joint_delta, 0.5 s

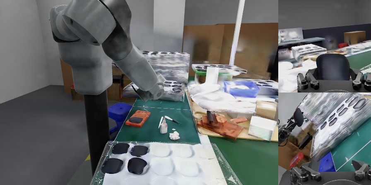R joints 29 40 -103 112 103 -4 -35, 266 71 198, -21 92 -32, 70 -9 -71, 89. L joints 127 -75 -90 -119 -49 -11 65, 215 371 293, 86 -50 -11, -51 -86 -6, 74. Camera 388 -819 473, -17 94 -31, 98 18 0

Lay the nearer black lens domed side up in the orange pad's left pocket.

R438543571397700405337501 L374507676471538388466490
